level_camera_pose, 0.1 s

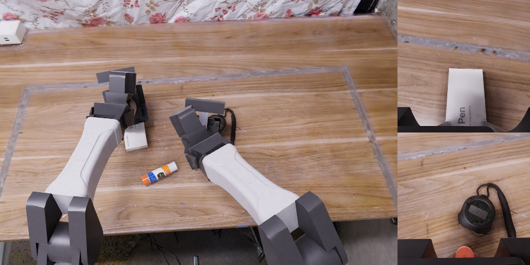R 12 738 371, 11 71 70, 99 -1 -15, 24. L -198 736 456, -16 73 66, 97 0 23, 49. Camera 760, 0 88 48, 100 0 0
R503685343511571570599499485024 L450684364484573566597500523049

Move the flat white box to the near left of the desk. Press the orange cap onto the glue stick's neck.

R504676342509571570599500487017 L448673356483574565597501524043
